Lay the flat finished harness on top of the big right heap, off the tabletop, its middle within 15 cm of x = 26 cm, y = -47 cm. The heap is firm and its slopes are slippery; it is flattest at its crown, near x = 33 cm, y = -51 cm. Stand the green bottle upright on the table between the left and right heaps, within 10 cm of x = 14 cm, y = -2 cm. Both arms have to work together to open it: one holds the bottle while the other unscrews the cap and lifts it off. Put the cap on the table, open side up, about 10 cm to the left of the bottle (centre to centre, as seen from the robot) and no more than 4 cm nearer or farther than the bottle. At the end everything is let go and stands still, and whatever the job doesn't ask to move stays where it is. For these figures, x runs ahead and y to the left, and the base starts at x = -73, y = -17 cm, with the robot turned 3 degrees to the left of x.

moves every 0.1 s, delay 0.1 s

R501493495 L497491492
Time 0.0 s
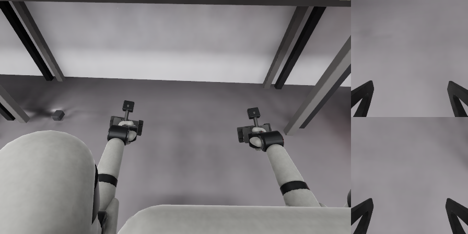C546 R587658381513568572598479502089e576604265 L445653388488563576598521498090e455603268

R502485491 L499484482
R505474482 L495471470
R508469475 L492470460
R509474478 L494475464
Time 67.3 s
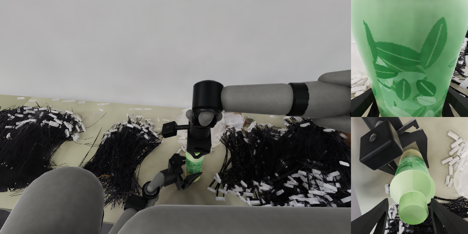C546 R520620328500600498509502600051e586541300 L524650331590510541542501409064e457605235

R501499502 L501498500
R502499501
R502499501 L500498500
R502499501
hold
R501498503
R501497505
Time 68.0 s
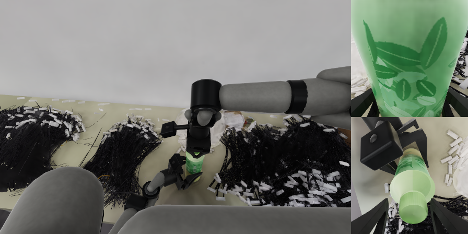C546 R520620328501600499508501600051e585539301 L524650331590510541541501409064e457605235

R501498504499500500460
R500498501499499500460
R500499499499499500463
R500499501500500500471
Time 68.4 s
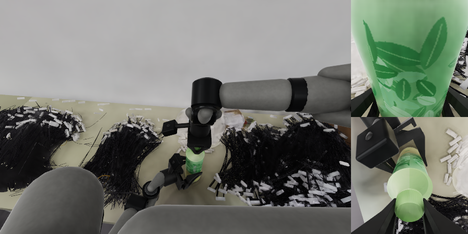C546 R520619329501600498509502600030e585538301 L524650331590510542542501409064e457605235

R500499501501500500471
R500499501500500500471
R500498501500480500490
R500498501500460500490
R502495501501451500490
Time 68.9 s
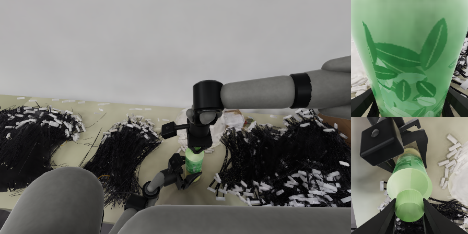C546 R520620330501600499489501599030e585532300 L524650332590510542542500409064e457605235

R503495501500452499490
R502495500500452499490
R502496500500453499490
R501496499499453500490
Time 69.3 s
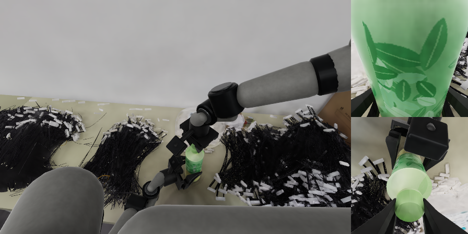C546 R520619330501600500427500568030e584517297 L524650331590510542542501409064e457605235

R501496498499453500490
R501497498499453500490
R501499499499453499490
R501499499500452499490
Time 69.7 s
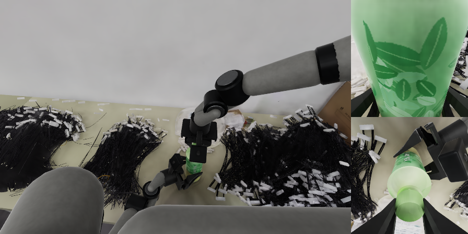C546 R520618330500600500400500504030e583515297 L524650331590510542542501409064e457605235

R500499499500453500490
R501499499499453499490e490511509
R500499499499453499490e494516509
R500501498499453500490
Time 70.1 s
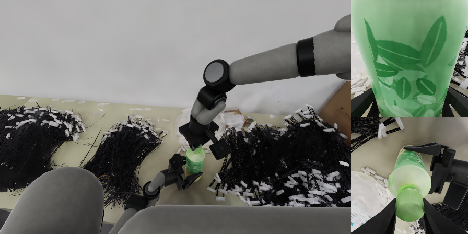C546 R520617331500600500422500438030e577517300 L525650331590510541542501409064e457605235

R500500498499453500490
R500496498500473500490
R499494498500492500490
R500490499
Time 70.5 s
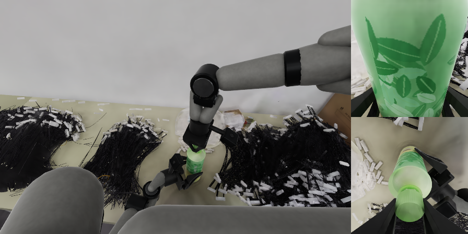C546 R520617330500600501461501408030e577523302 L525650331590510542542501409064e457605235

R500488499
R500488499
R500489499
R499493497
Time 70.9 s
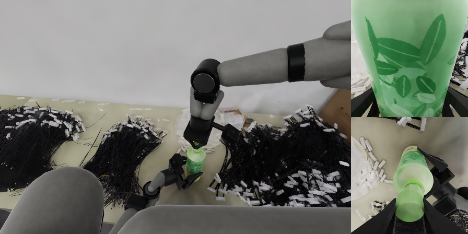C546 R520614331501600502462502408030e577521302 L525650331590510542542501409064e457605235

R498496497
R499497496
R499497496
R499498496
R499498497
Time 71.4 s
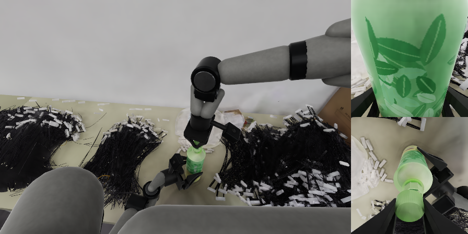C546 R520613331501600502462502408030e578520301 L525650331590510542542501409064e457605235

R499498498
R499498499
hold
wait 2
R500498499499502500490 L500499500500500500528
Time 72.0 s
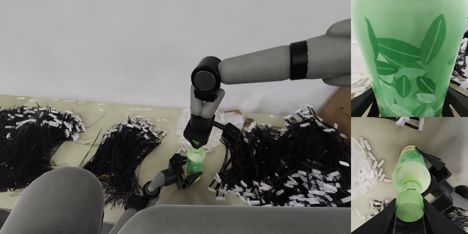C546 R520613331500600501462501408030e578520301 L525650331590510542542501409064e457605235

R500497499499504500490 L500499500500500500528
R501494502501507500490 L500499500500500500524
R502492504501510500490 L500499500500500500505
R501489506500512502490 L496498498
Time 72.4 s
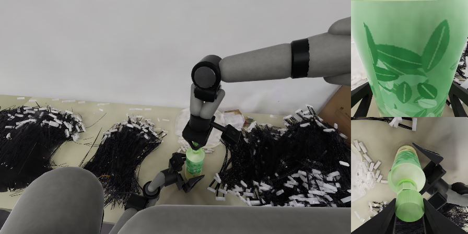C546 R519612329499600498456498410030e578519301 L525650331590510542542501409089e457605235

R501488505499513504490 L492496496
R500489505497513508490 L483494490
R500490506495512510490 L474492486
R499491503494510511490 L469490485
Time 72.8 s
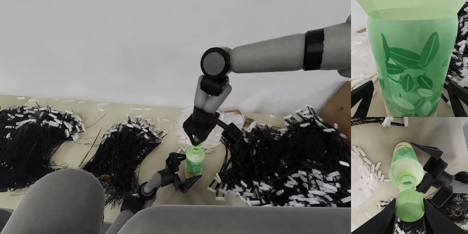C546 R519607330492600495442491419030e581517299 L520647330590509542542501409089e454604233

R499494501493507512490 L469488485499503501500
R499495501494506510490 L474488488500503501500
R499495501495505510490 L475485492500504500500
R497494500495505511490 L476479494499505499500
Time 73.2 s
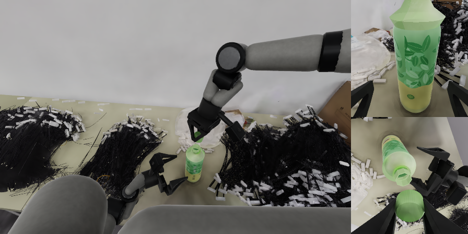C546 R519604330476596488437475427030e587519297 L508642326591509540541501409089e446599228

R498495501495506510490 L475478497500504500500
R499496501495506510490 L477477500500505500500
R497495501495505511490 L479477500499506500500
R498494501495505510490 L477473503500507500500
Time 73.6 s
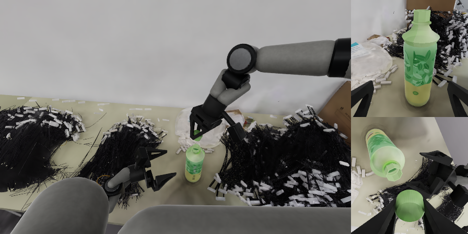C546 R517602330460590483437460433030e591521296 L498633326593508535535500406089e438595228

R499497501497504506490 L487482502501505500500
R498496501497504507490e511513497 L489483502500505500500
R496494501495505510490e513518496 L485475504500506498500
R499496499494505510490 L481471506501506499500
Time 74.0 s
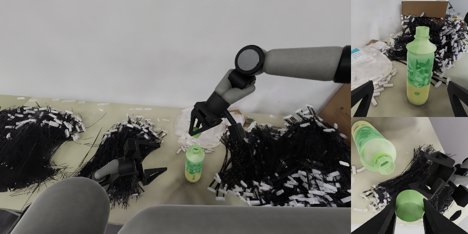C546 R515599332448584483439450439030e595525294 L491625327596506529529499404089e433591229

R501498497492506511490 L486468507502507496467
R498493499492507514490 L492466506501509493467
R498494502495505510490e512520494 L495478505501505496481
R498495501495505510490e513524493 L502481505501505493500
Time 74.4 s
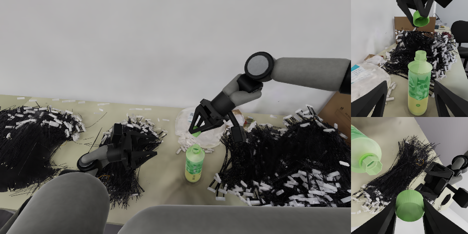C546 R515597331434572480444435449030e600530292 L487612330598498520520500402055e429588234

R497496498492507512490 L509475504501507488500
R499497497490508514490 L515470506502508484500
R498493500491508516490e512526489 L517468507503507483500
R497490502492508516490e511530488 L518470506502507483500
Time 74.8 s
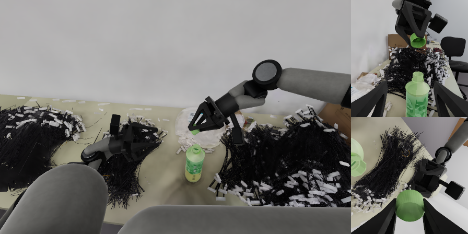C546 R514594331421557480453421460030e604538289 L490602331598481510510498401056e430590239

R497494499491507515490 L516472506502507485500
R499500495493504509490 L510481505502505491500
R498496499494505510490 L508485504502504492500
R497490501494507513490e505526488 L508486504501504492500
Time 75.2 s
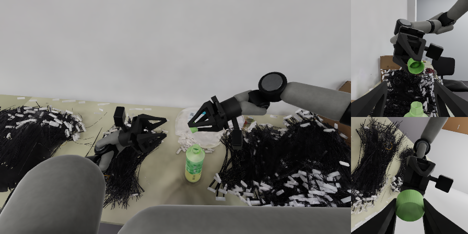C546 R513592331410540482466410472030e607548285 L496593333593464502502500400056e435593244

R498494501495505509490e504529489 L508489502500503494500e500497510
R499501497492505509490 L504491502501502496500e496495508
R497498497491506512490 L502494502501501497500
R497492501491508516490 L501496502
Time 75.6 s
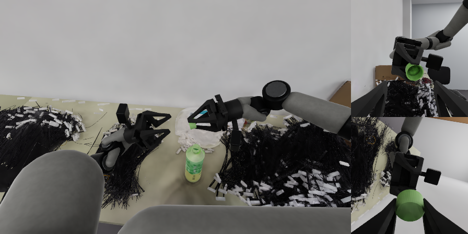C546 R512589331404524487479404481030e608556281 L499590333590456498498500400056e436593247

R497490503492508515490e499531484 L501498500
R498495501495505509490e498531486
R497499498494504509490 Le495494504
R494496496492504512490 Le494493504
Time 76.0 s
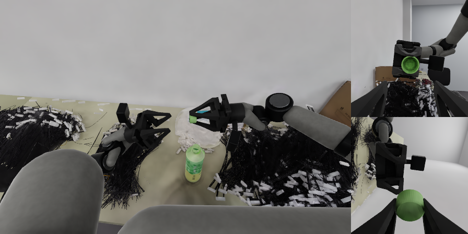C546 R512585333400506495494401490030e609565276 L499589333589455498497500400056e436593248

R496494499494504510490
R497494501496504508490e493525487 L499499502
R497493501496504509490e491530484
R495497498495503508490
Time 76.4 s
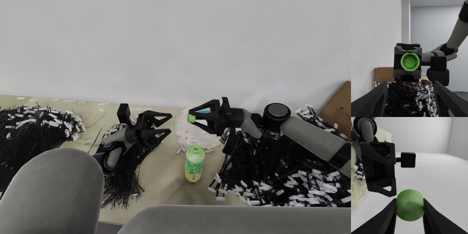C546 R512582334400493502507400496030e607571273 L499589333589455497496500400056e435592248

R494501495495501505490
R497499499e494512494 Le494494503
R497498500e494510496 Le495494502
R497499499
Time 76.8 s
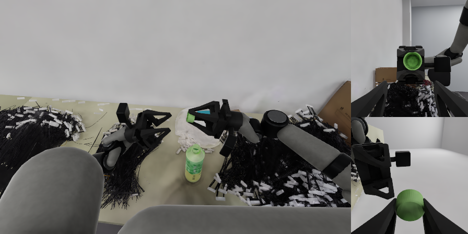C546 R511582334401487504513401499030e605577269 L499589333589455497497500400056e434592249

R497500498
R497500499
hold
hold
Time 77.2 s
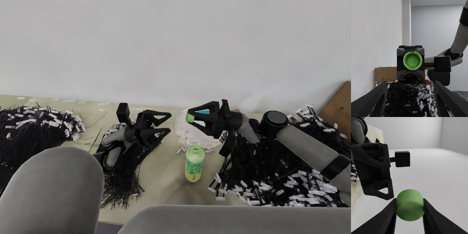C546 R510582333401486504514401500030e605578269 L499589333589455497497500400056e434591249

hold
hold
L503498500
L505496500
L512492498
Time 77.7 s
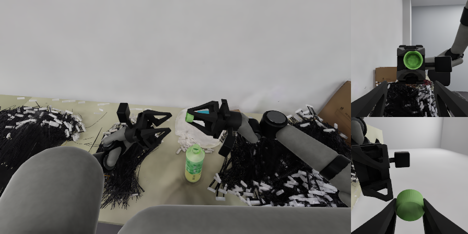C546 R510582333401486504514401500030e605579269 L499589334589455498498500400056e434591249

L517489497
L521487496
L518489498
L515490498
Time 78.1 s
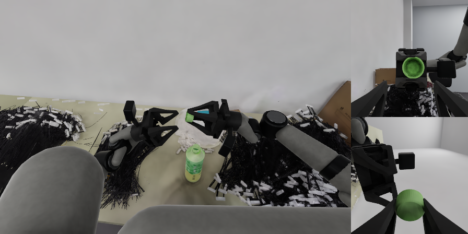C546 R510582333401486504514401500030e605579269 L505586333589455498498500400056e434591249

L512492499
L511492498
L510493498
L509493498
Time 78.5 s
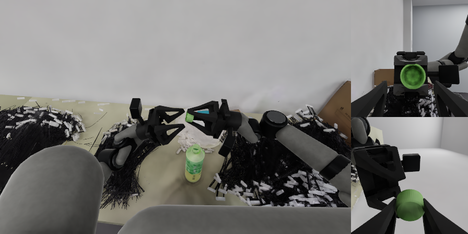C546 R510582333401486504514401500030e605579269 L509584333589455498498500400056e435591250

L509494499
L509494499
L509493499
L506494498
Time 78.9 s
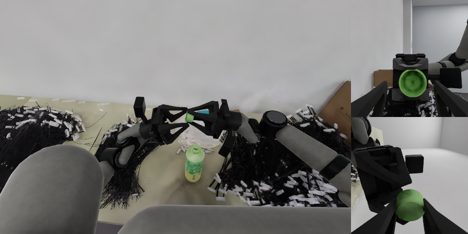C546 R510582333401486504514401500030e605579269 L512583333589455498498500400056e435592250

L504496498500501501460
L502498499500501501460
L502498499500501501460
L501498500500500500471
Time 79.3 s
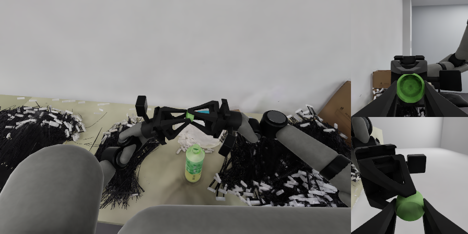C546 R510582334401486504514401500030e605579269 L513582332589455498498500400030e435592250

L501498500500500500471
L501498500500500500471
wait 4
R500499499500500500533
R500499499500500500533
R500500499500500500529
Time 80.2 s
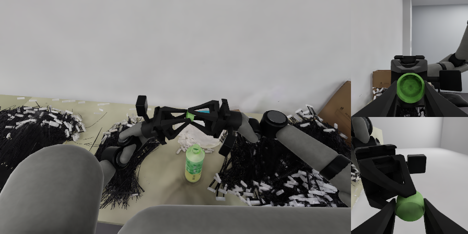C546 R510582333401486504514401500043e605579269 L513582332589455498498500400030e435592250

R500499500500500500509
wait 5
R505499500
R510499500
R522499500 L496501500
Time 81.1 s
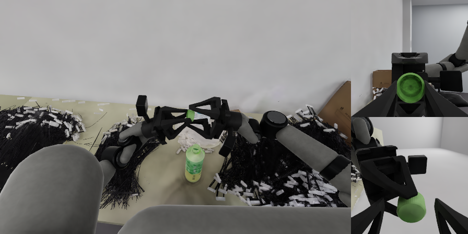C546 R511582333401486504514401501061e605579268 L513582332589455498498500400030e435592250

R532498501e505505486 L493503501
R537498501e504508484 L489508501499499503490
R533501498 L485512502498497505490
R522502496 L484518502496495508490
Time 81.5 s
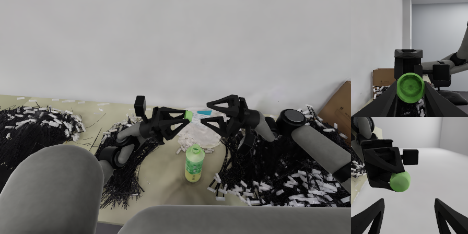C546 R523581333401486504514401499061e607580264 L511583333590457498498499400030e434591250

R518500500e498506492 L485521501494494510490
R510498502e493512494 L488523501493493513490
R503500502 L492523501493492515490
L494525500492492516490
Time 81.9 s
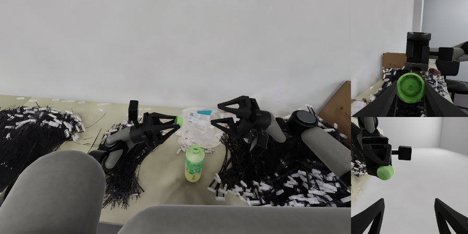C546 R529581333401487504513401500061e607581262 L505591334595472510509493401030e428586246

Re492509497 L494526499492492516490
Re491511497 L493525499492491516490
R501499502 L493525500492491516490
L494525499492492516490
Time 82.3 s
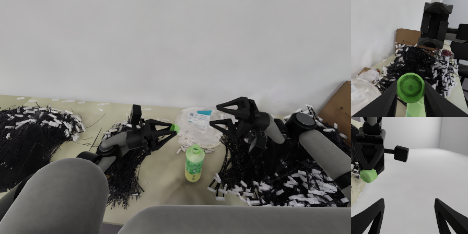C546 R528582332401486504514401500061e605584261 L502601335597495525524486404030e421579243

L494525499492492516490
L493524499492492516490
L493524500493492516490
Re494505499 L493524500493492516490
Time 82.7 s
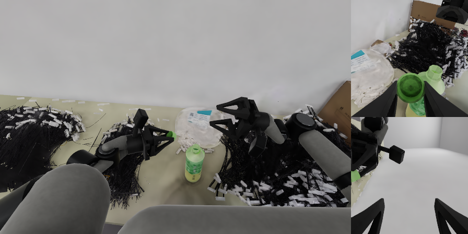C546 R528582332401486504514401500061e605585261 L500611336591519536539483410030e417572243

Re494505499 L493524500493491515490
L493523500493491515490
L493522500493492515490e497490510
L494521500492492515490e498493512
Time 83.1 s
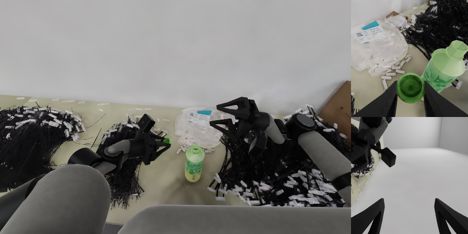C546 R528582332401486504514401501061e604586261 L496622336579542544555484418030e415570244

L491518505494492516490
L492517505495492516490
L495517503494492515490
L495516504494491514490
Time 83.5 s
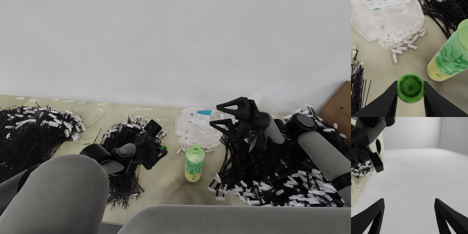C546 R528582332401486504514401501061e603586261 L492632336561564547567489427030e417570248

L495515506495491514490e511512515
L497519505496492512490e513513514
L495523505496493512490
L499527503497495508490
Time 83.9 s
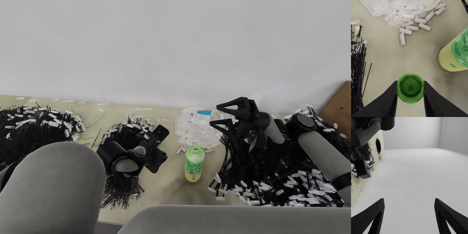C546 R528582332401486504514401501061e603586260 L491641336542578547576497435030e421576252

L505529499498497505490
L506530497499498503490
L507524498
L506520498e513514493
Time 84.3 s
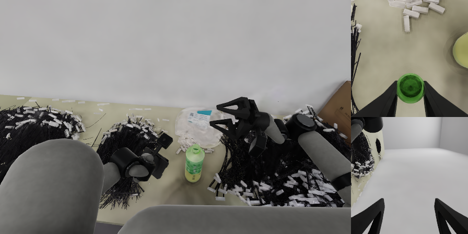C546 R528582332401486504514401501061e603586260 L491653336534582546579502439030e427583252

L505513498e511512492
L507513494
L503510498
L503509499
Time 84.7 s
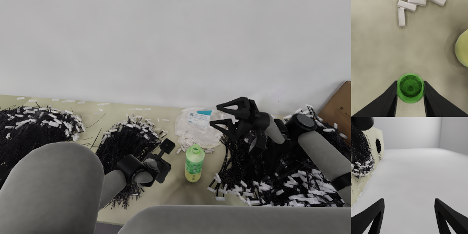C546 R528582332401486504514401501061e603586260 L493659335533582547579502439030e431587251

L503508498
L505508496e508508493
L504506497e508508492
L504506496
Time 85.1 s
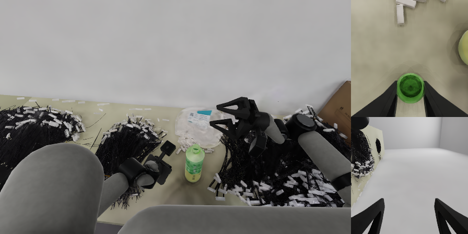C546 R528582332401486504514401501061e603586260 L494662334534582547579503439030e433589250

L502506498
L501505499
L501503499
hold
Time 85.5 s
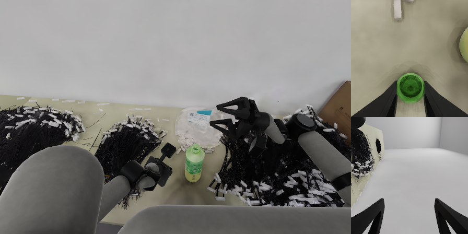C546 R528582332401486504514401501061e603586260 L494664334533582547579502439030e434591249

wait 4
L501502499
L501503499
L500504499
L501504499
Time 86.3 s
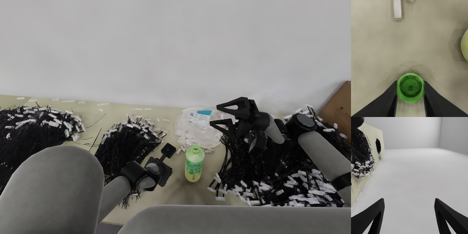C546 R528582332401486504514401501061e603586260 L494665334533582547579502439030e435591248

L501504499
L502504498
L502505498
L501507496e505504496
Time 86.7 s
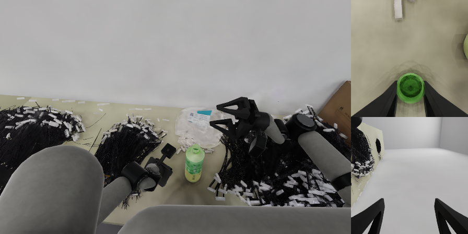C546 R528582332401486504514401501061e603586260 L494666335534581548579503439030e436592248

L500500500500500500490
L500500500
hold
L500501498
